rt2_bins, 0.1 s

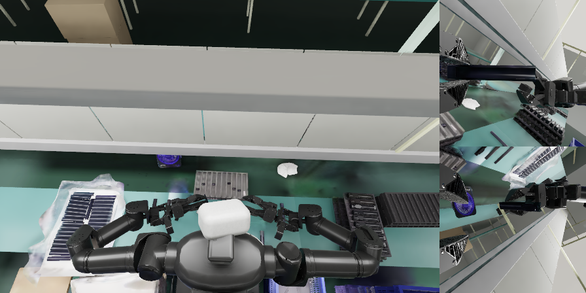R 283 -107 319, 34 94 0, 47 -17 86, 44. L 292 86 303, 34 -94 0, -47 -17 -87, 21. Camera -83 7 1436, 52 1 -85, 3 -100 1

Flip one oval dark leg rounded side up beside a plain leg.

0 128 130 127 128 129 131 131 128 128 128 128 128 128 235
